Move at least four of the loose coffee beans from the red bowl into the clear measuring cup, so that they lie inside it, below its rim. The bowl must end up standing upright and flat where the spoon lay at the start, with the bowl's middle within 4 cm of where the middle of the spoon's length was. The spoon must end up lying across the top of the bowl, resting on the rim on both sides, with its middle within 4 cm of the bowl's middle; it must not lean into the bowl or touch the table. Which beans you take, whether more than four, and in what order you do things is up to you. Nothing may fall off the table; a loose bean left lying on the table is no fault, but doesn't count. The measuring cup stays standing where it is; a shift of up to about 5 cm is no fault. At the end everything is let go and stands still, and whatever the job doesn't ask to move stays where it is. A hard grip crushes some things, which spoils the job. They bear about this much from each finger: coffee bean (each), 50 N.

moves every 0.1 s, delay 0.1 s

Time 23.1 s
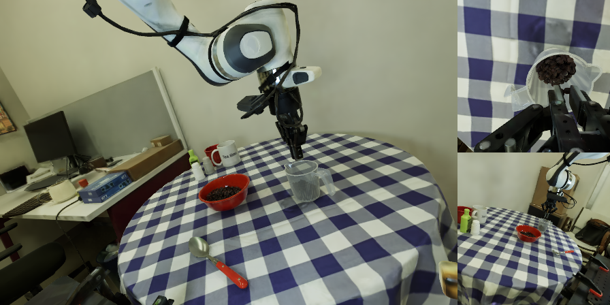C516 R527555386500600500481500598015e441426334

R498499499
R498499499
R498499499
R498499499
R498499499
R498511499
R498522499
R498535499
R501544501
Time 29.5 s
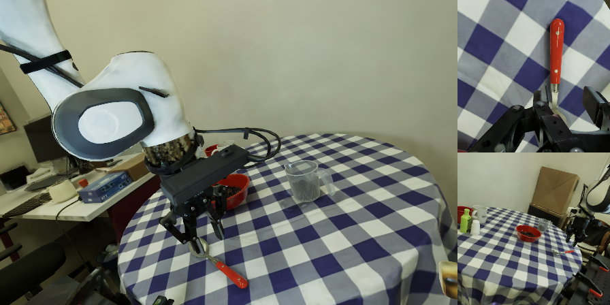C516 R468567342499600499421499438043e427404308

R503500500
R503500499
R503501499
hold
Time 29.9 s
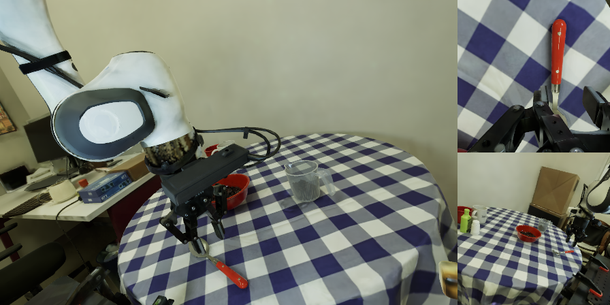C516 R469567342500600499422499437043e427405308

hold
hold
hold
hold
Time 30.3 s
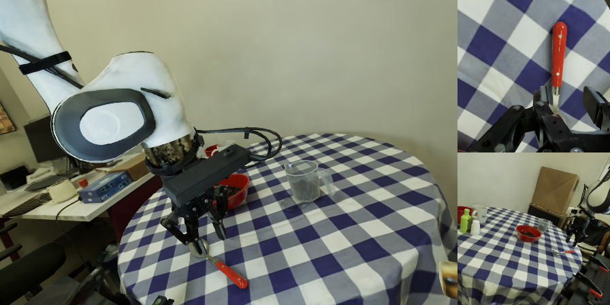C516 R469568341500600499423500437043e428405308

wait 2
R500513501
R500526501
R500536501
R500541502
R502537502
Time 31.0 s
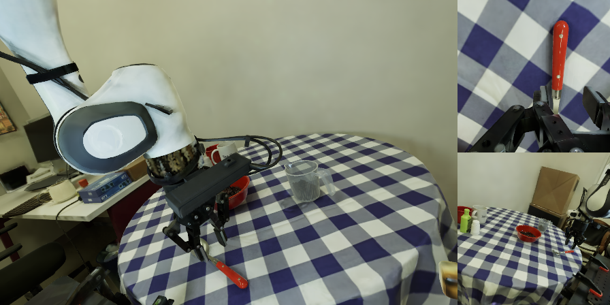C516 R468573341501600500423500437043e432408311

R503531503
R503520503
R503511503
R503504503
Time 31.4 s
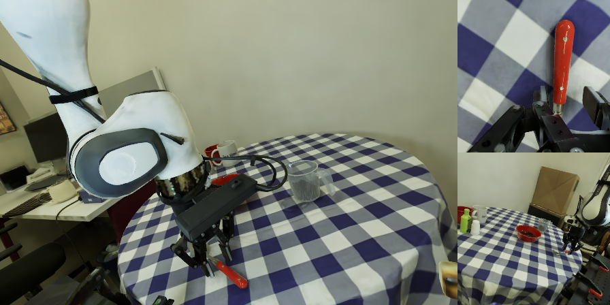C516 R468581341500600499423500436043e439414317

R503500502
R502499502
hold
hold
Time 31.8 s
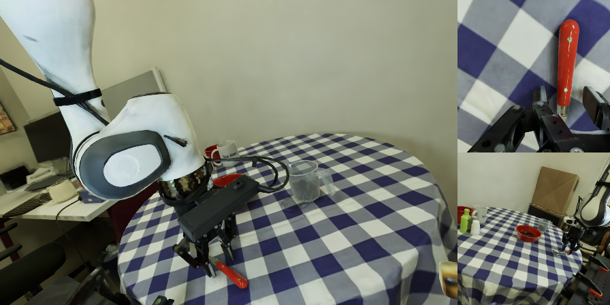C516 R469582342500600500422500437043e440415318

hold
hold
R500500500500500500460
R500500500500500500460
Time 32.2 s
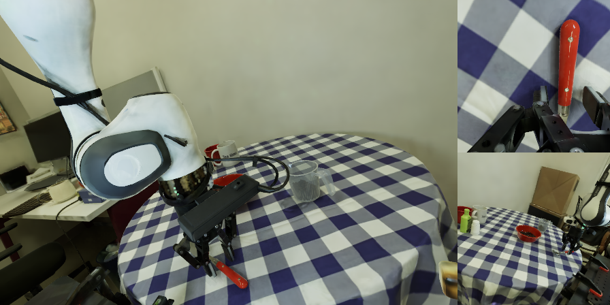C516 R469582342500600500422500437041e440415318

R500500500500500500461
R500500500500500500472
R500500500500500500482
R500500500500500500486
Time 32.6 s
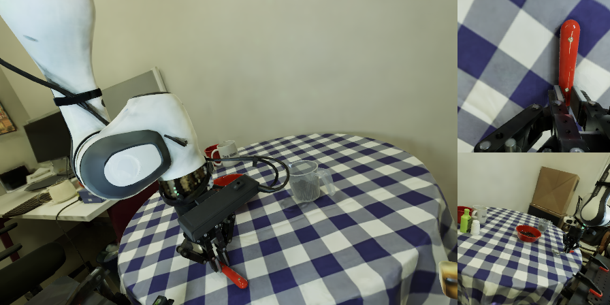C516 R469582342500600500422500437014e440414318

R500500500500500500486
R500486500500500500486
R500471500
R499449501
R499430501
R497432520
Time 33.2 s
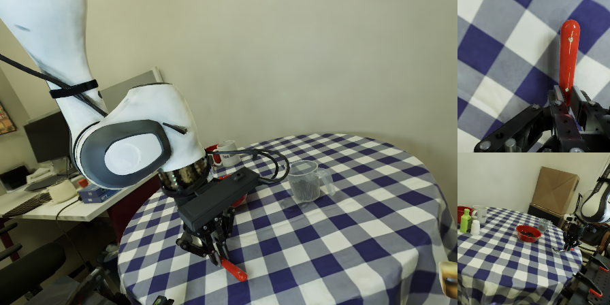C516 R470577343500600499422499437014e436411315

R494442539
R491463558
R491481570
R495494576
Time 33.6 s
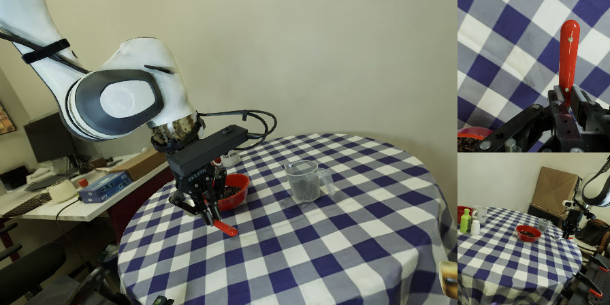C516 R470561355501600500422501437014e424404308

R499501578
R502506579
R503508580
R503509575
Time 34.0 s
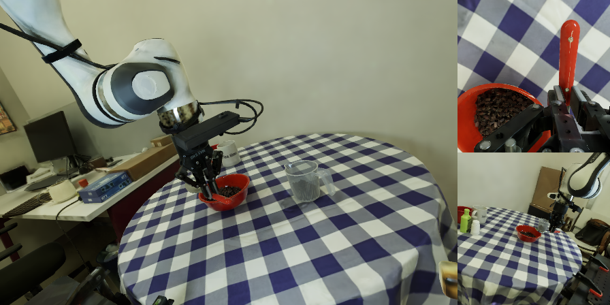C516 R470558380501600501422502437014e425407316

R502509570
R502511553
R502512540
R501510523
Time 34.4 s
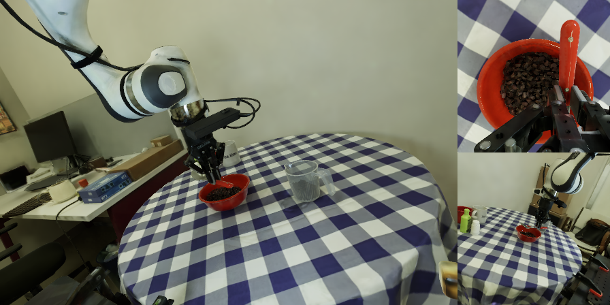C516 R470559396501600501422501437014e428412324

R500508512
R499505506
R498503503
R497501502
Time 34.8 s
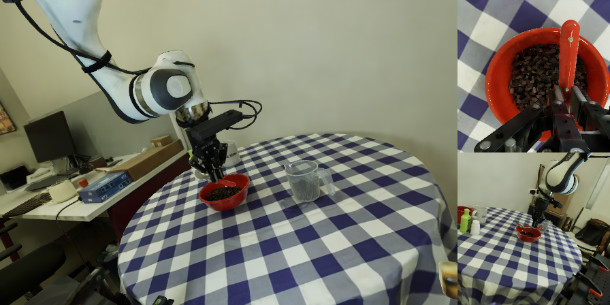C516 R471561400501600501422501438014e430414327

R497501502
R497501502
R498502501
hold
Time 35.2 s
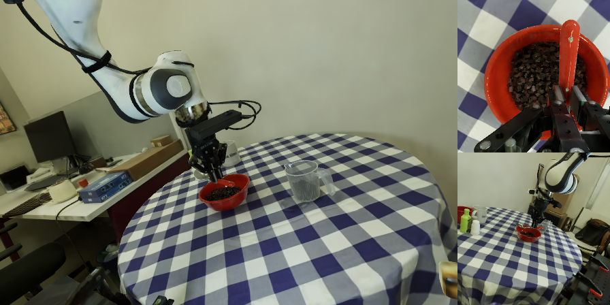C516 R470561400500600500422500437014e430414328

hold
R502500499
R502499499
hold
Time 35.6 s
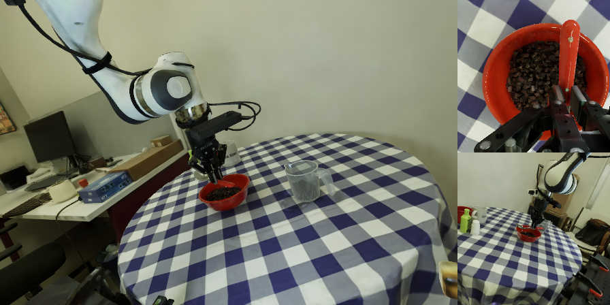C516 R470562400500600500422500437014e430415328

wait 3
R501506499
R502513498
R502516498
R503517500
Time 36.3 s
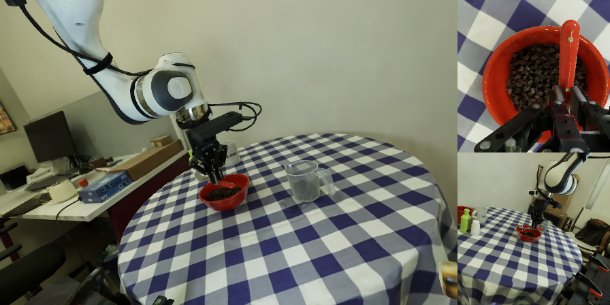C516 R471563399500600499422499438014e430415329

R503514502
R503512504
R503508504
R503505504
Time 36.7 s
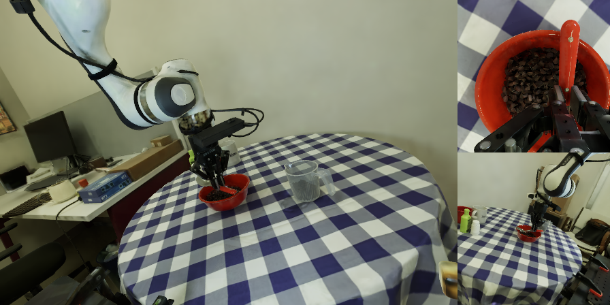C516 R471566399499600498422498438014e431417330

R503503504
R503502504
R502502503
R501502501
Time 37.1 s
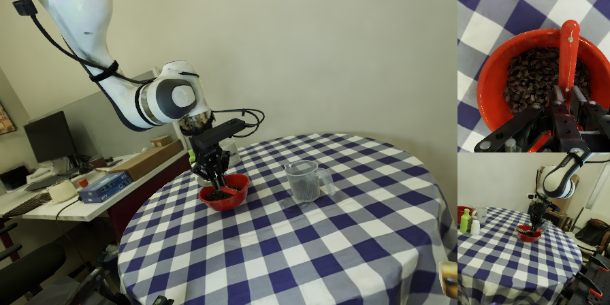C516 R471567400500600499422500438014e432417331

hold
hold
R500500499500500500527
R500500499500500500527
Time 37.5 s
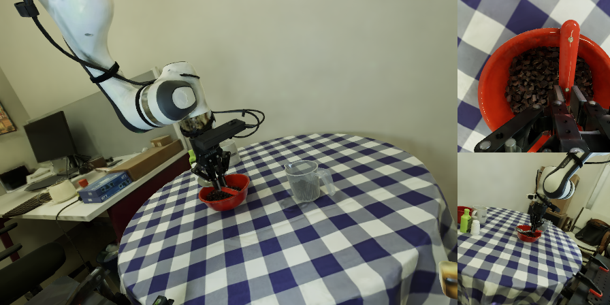C516 R471567400500600500422500437015e432418331

R500500499500500500526
R500500499500500500516
R500500499500500500506
hold
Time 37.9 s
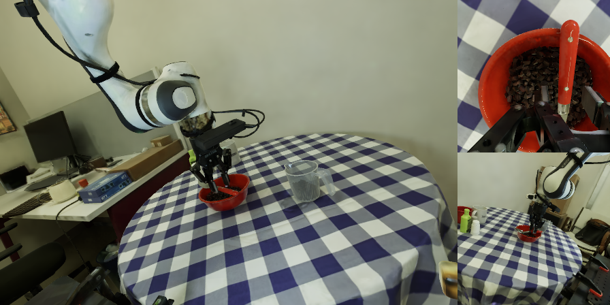C516 R471567400500600500422500437041e432418331

hold
R500490499
R499481499
R502473502499500502500
R504468504498500503500
R513474514493500509500
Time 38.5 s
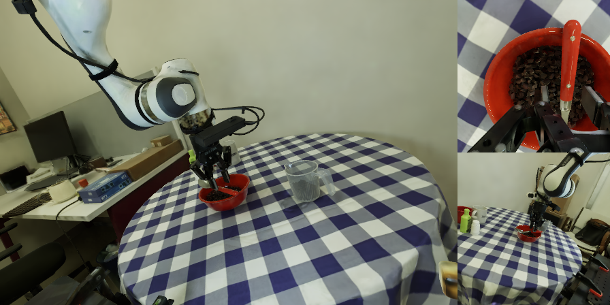C516 R473564401501600500422500438041e432417330

R521484524488499515500
R530494536485499521500
R534505545485500523500
R527512542489500520500
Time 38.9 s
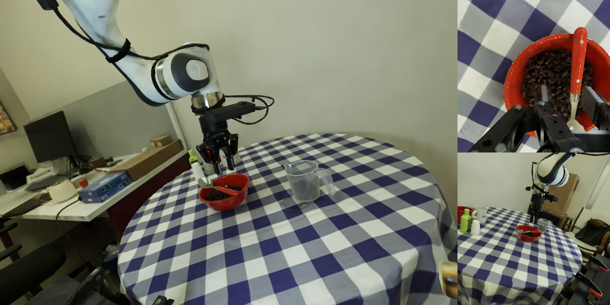C516 R481557405488598485423482439041e436423333

R523517541490500519500
R520517540490500519500
R515511537492500517500
R513508534494500515500
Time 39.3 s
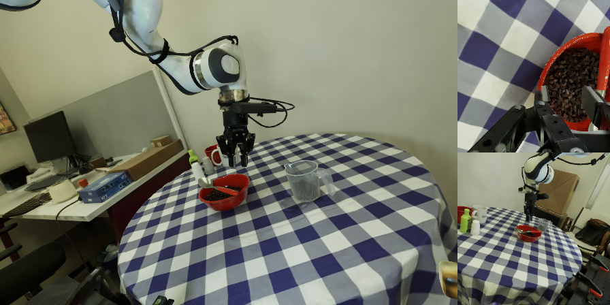C516 R489560413475593474426464443041e445440342

R507506526498500512500
R501504519500500509500
R497501514502500508500
R494497510502500507500
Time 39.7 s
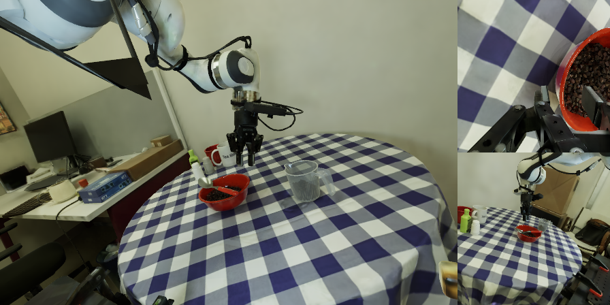C516 R492563417470591471428459445041e449452347

R492495508502499506500
R491495506502499506500
R493496504502500505500
R495499502501500503500
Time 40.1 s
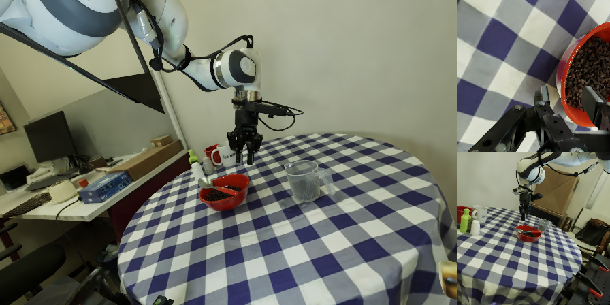C516 R491562419467590471429457444041e449455347

R498500500
hold
hold
hold
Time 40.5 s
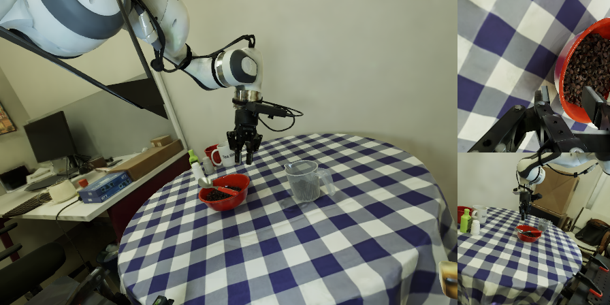C516 R491562419465590472430455444041e450456347

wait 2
R496510496
R492520493
R489529491
R487533490
R489529491
R491523492
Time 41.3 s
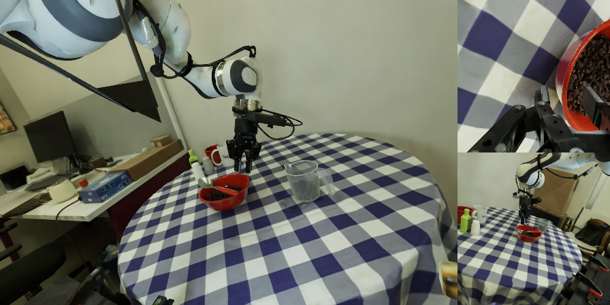C516 R487570417464589471431454444041e450457348

R494513495
R497506497
R499502498
hold
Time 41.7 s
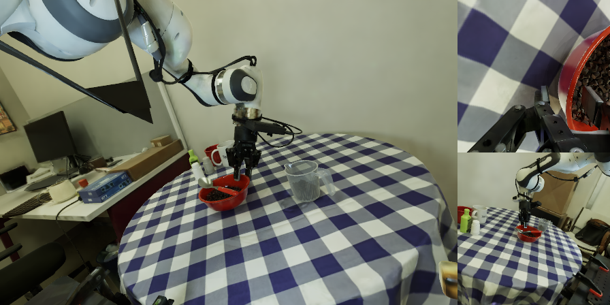C516 R486573416464589471431454444041e450457348

hold
R499500498
R499498497
R499497498
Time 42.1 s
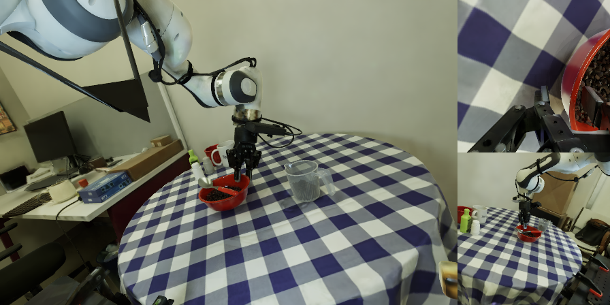C516 R486574416465590472430455444041e450456347

R500496498
R500498499
hold
hold
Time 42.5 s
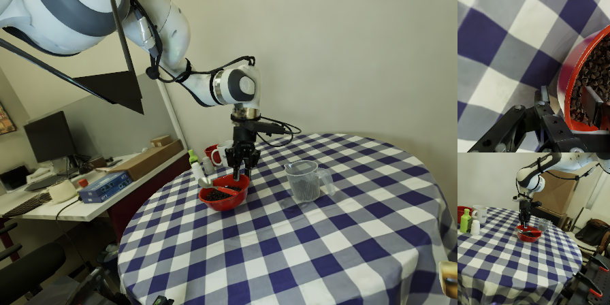C516 R486573416465590472430456444041e450455347

R501502500
R502502500
R502501500
R502501501500500500460
R502500501500500500460
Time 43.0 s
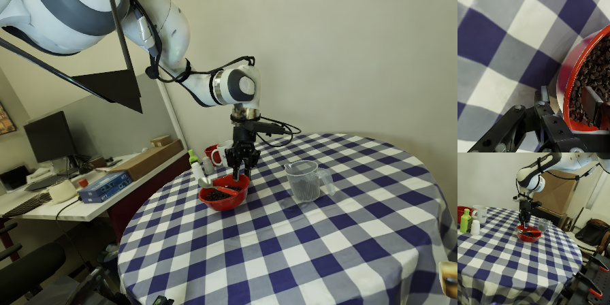C516 R486573416465590472430456444039e450455347

R502500501500500500463
R502500501500500500474
R502500501500500500484
R502500500500500500493
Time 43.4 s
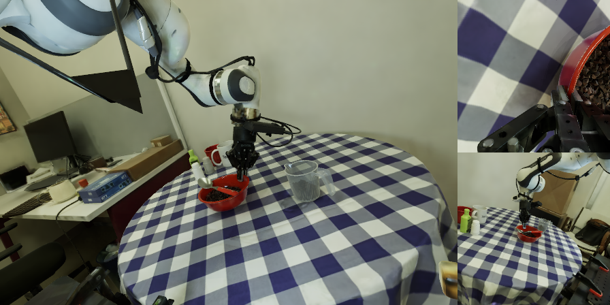C516 R486573416465590472430456444007e450455347

R502500500500500500493
R502500500500500500493
hold
hold
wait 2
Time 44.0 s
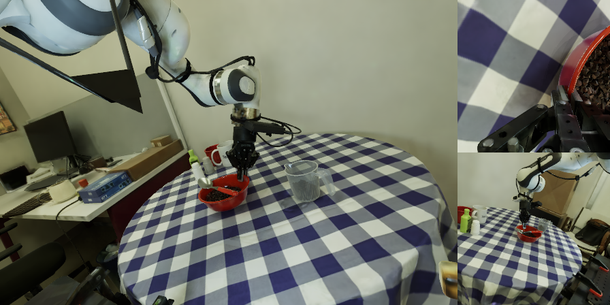C516 R486573416465590472430456444007e450455347

R501495501
R500489501
R499480498
R498471495
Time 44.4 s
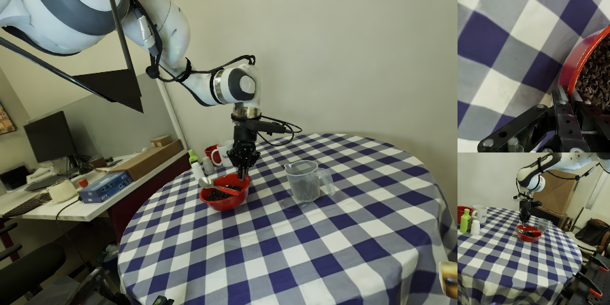C516 R487572416466590473430457444007e450454347

R495466483
R492463471
R488470452
R485478439498499502494
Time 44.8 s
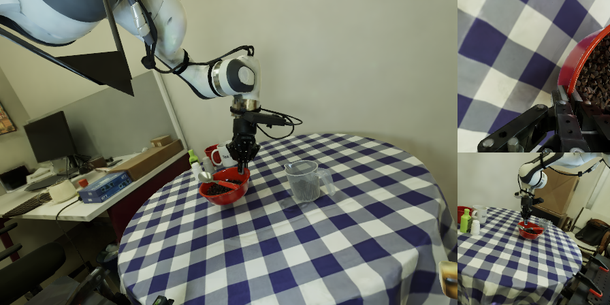C516 R488565413466590473429457444007e449448344

R484486430
R482490426
R480491424
R480490425500499501494
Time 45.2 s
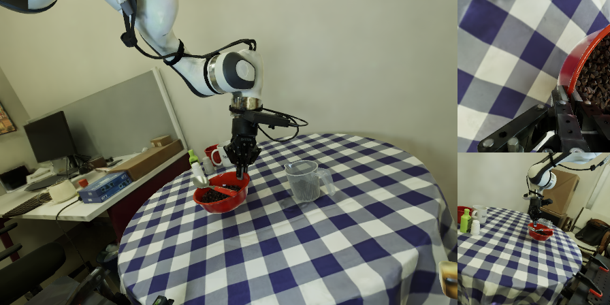C516 R487565395465589472430455445007e448436337

R479489426
R480489427
R481489429500498500494
R481490432
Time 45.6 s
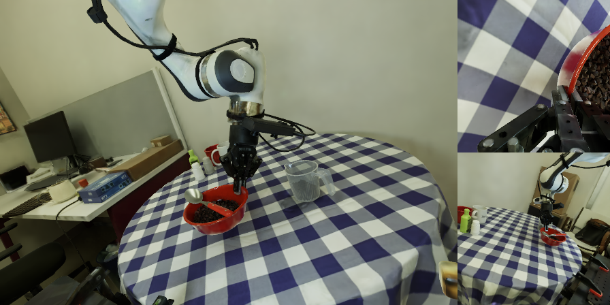C516 R484565375463588471430453446007e446426329

R483493442
R485496452
R487503466
R489509477
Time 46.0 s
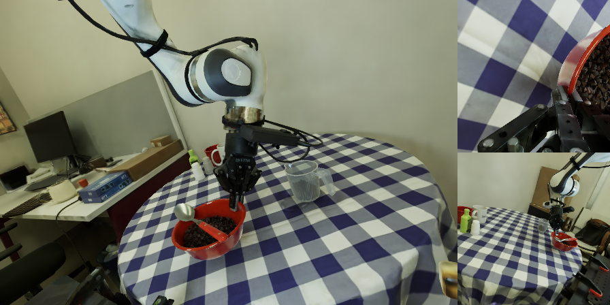C516 R481565362463588471430453446007e445421323

R491513486
R493515491
R495515495
R497515497
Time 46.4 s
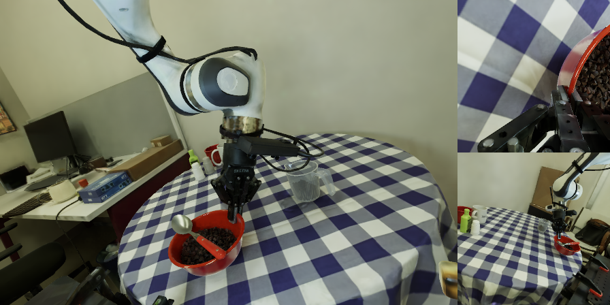C516 R480569358464589471430454446007e445421323

R498512498
R498510498
R499506498
R499502499
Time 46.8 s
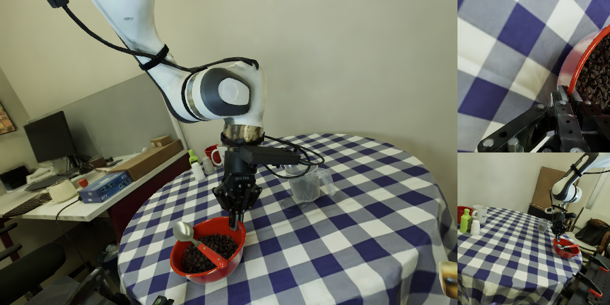C516 R479573357464589471430454446007e446422324

hold
hold
R500501499500498501534
R500500499500498501534
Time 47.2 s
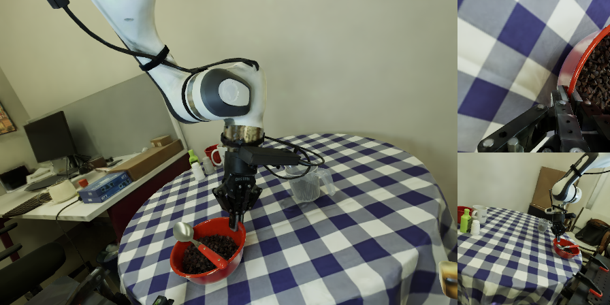C516 R479573357464589471430454446008e446423324

R501498500500498501531
R501495502500499500521
R503490504500499500512
R504486505
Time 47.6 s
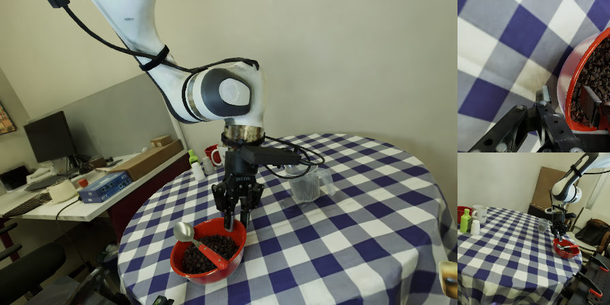C516 R480573357465589471431454444041e446422324

R506475508
R508466510
R510459512
R511456513
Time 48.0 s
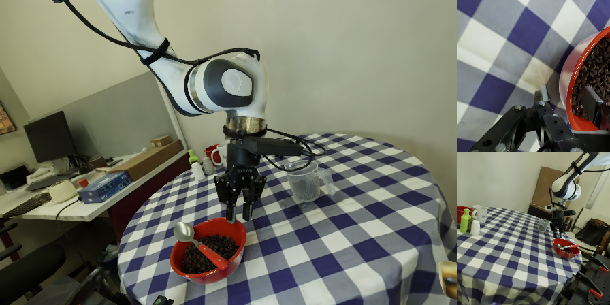C516 R483568359465589471431454444041e446421323

R508463511
R504471508
R500482505
R497489503
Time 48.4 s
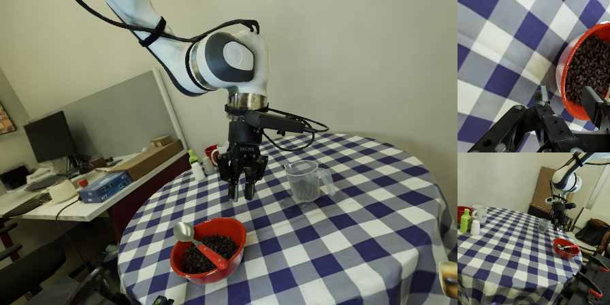C516 R487558362465589471430455444041e443419321

R495493502
R494495501
R495495501
R495495501
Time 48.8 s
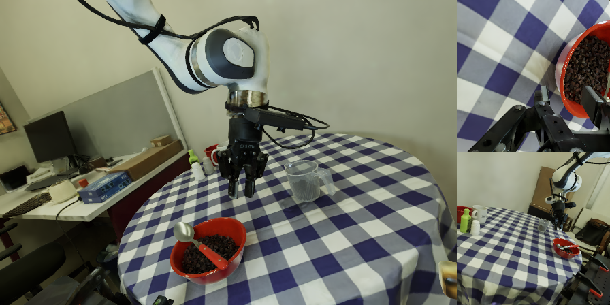C516 R487558362465589471431454444041e443419321

R496495502
R497496501
R499497501
R499498500
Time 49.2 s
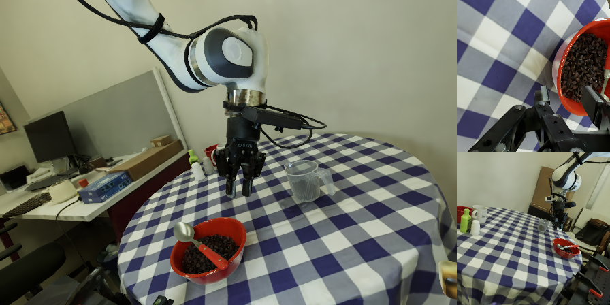C516 R486557362465589470431454444041e443418321

hold
hold
hold
hold
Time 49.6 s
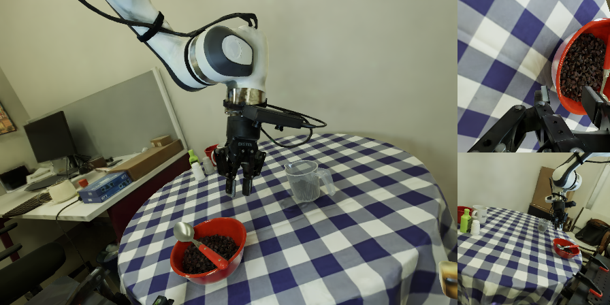C516 R486556362464589470431454444041e443418321

hold
hold
hold
hold
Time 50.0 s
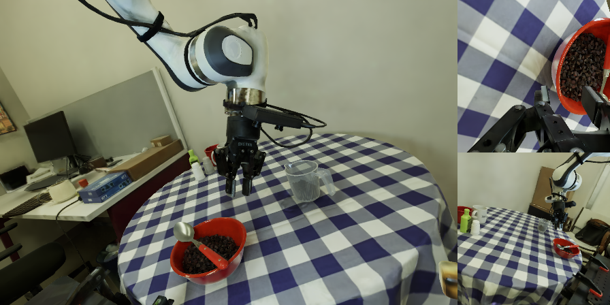C516 R486556362464589470431454444041e443418321

hold
hold
hold
hold
